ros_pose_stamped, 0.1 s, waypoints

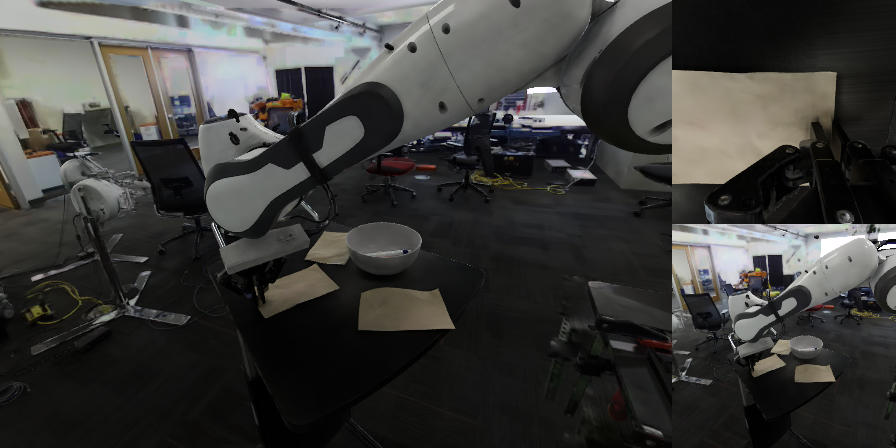R 793 74 16, 5 -6 -100, 54 84 -2, 10. Camera 417 452 401, 41 -81 -42, -90 -44 -5
pose: {position: {x: 0.7932, y: 0.0742, z: 0.0157}, orientation: {x: 0.282, y: 0.959, z: -0.020, w: 0.034}}
gripper: {position: 0.0103}

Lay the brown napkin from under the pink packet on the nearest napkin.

pose: {position: {x: 0.7972, y: 0.0739, z: 0.0126}, orientation: {x: 0.284, y: 0.958, z: -0.014, w: 0.041}}
gripper: {position: 0.0000}
